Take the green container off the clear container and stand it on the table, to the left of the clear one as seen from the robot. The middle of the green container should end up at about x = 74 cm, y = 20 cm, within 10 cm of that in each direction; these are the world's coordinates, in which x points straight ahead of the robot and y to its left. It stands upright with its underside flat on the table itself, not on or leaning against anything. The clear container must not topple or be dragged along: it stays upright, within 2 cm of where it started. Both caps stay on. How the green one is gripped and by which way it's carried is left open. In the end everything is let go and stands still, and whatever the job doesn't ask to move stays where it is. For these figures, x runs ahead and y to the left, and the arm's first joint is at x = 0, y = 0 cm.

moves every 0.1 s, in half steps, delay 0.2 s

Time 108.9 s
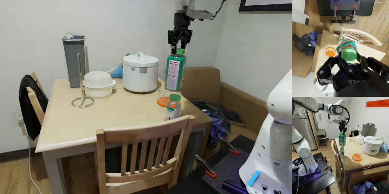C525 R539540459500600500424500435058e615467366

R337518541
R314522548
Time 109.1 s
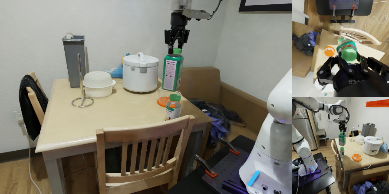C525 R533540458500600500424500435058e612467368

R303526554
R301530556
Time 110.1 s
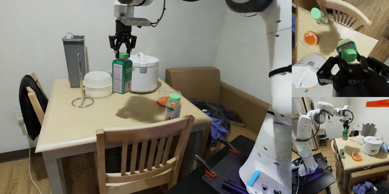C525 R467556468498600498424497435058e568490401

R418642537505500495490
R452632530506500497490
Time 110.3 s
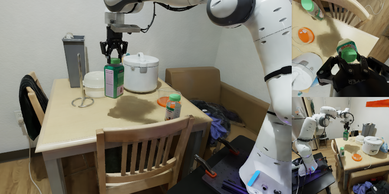C525 R461563470498600497424497435058e562497404

R468614528508500499490
R481590524510500501490
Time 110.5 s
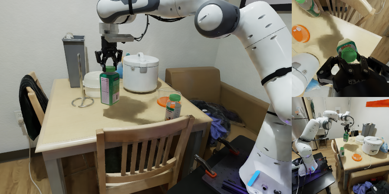C525 R457574470500600496424498435058e558504407

R489574519508500499490
R496560516508500499490
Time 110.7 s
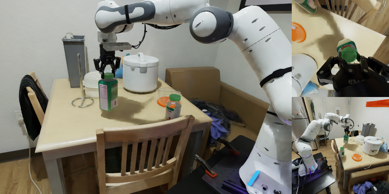C525 R455583472500600496424497435058e556508408

R498552514508500499490
R500544514508500499490
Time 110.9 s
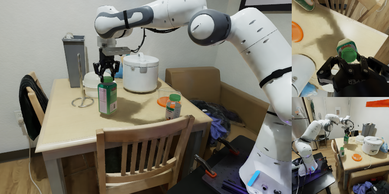C525 R454585472500600496424497435058e555509408

R500538512508500499490
R502530512508500499490
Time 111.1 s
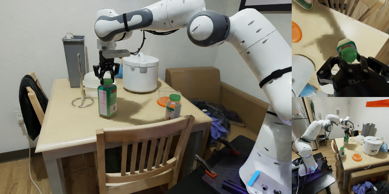C525 R454588472499600496424497435058e555509408

R502526512508500499490
R502522512508498497490
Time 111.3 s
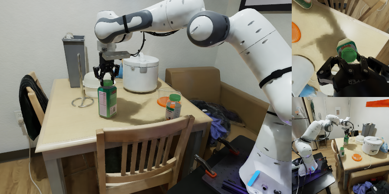C525 R454589472499600496424497435058e555509408

R502518512508498497490
R502518514508498497530
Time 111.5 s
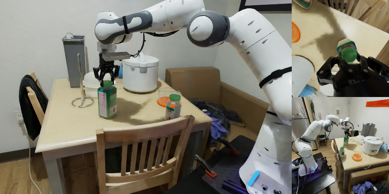C525 R454590472499600496424497435058e555509409

R502518512508498499530
R502518512508498499530
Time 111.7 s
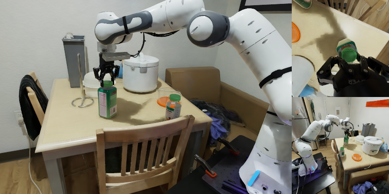C525 R454590472499600497424497435062e555509409

R503518510506500499522
R503500504504500497513
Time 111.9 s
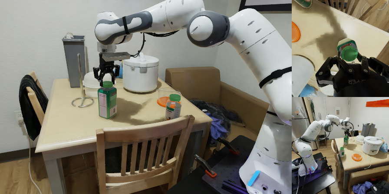C525 R454590473499600498424498435074e555509408

R502480502502500498505
R500446498
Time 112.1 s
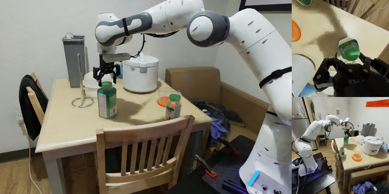C525 R455591473500600499424499435088e555509408

R503418496
R516396488
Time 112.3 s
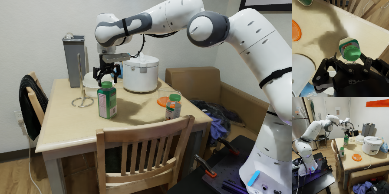C525 R454590474499600500424500435087e555509408

R529388480
R538406473
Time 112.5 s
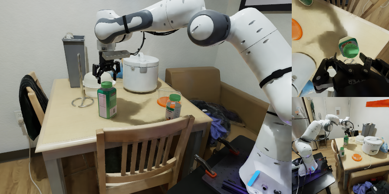C525 R454584474498600501424499435087e556507407

R543428467
R538462471497500496500
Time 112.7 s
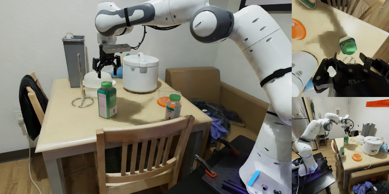C525 R455574473498600502424500435087e558503406

R532484474495500495500
R525496479495500495500
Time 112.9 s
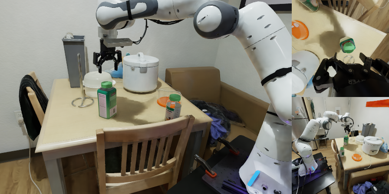C525 R457571472498600502424500435087e559501405

R518500484495500495500
R516498486
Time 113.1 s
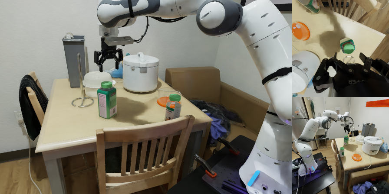C525 R458571471499600502424500435087e560500404

R514496488
R512494487
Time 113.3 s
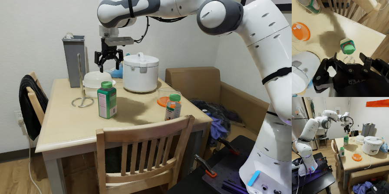C525 R458572471499600501424500435087e560499404

R509494491
R505496493
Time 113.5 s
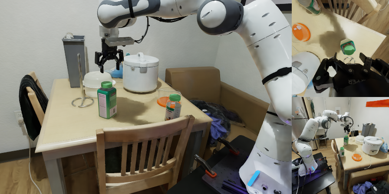C525 R459571471500600501424501435087e560499404

R501498496
hold
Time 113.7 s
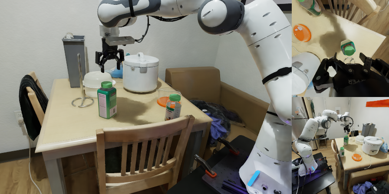C525 R460571470501600500424501435087e560498404

hold
hold
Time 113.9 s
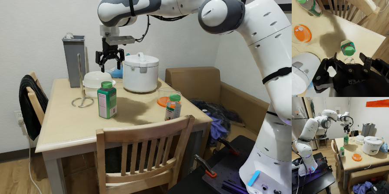C525 R460571470501600500424501435087e560498404

hold
hold
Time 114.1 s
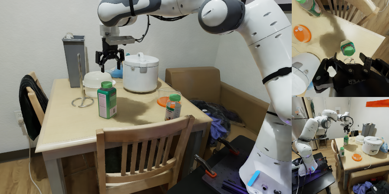C525 R460571469501600500424500435087e560498404

hold
hold
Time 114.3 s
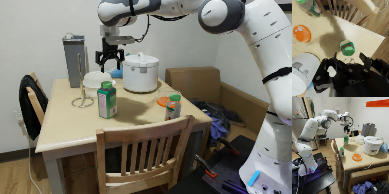C525 R460571469501600500424500435087e560498404

hold
hold
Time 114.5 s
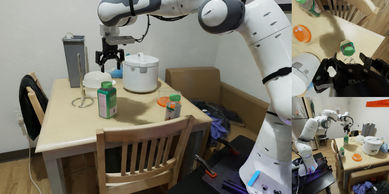C525 R460571469501600500424500435087e560498404

hold
hold
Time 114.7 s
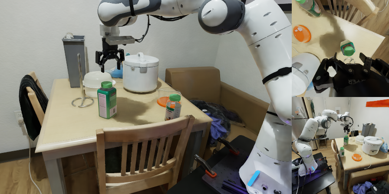C525 R460571469501600500424500435087e560498404

hold
hold
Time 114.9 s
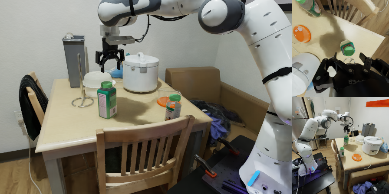C525 R460571469501600500424500435087e560498404

hold
hold
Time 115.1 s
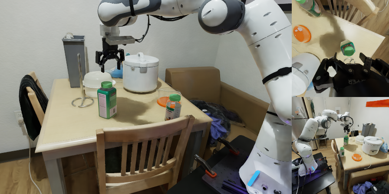C525 R460571470501600500424500435087e560498404

hold
hold
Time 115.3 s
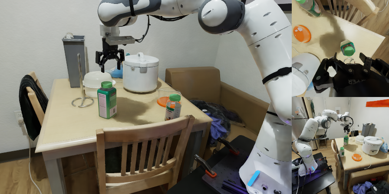C525 R460571470501600500424500435087e560498404

done
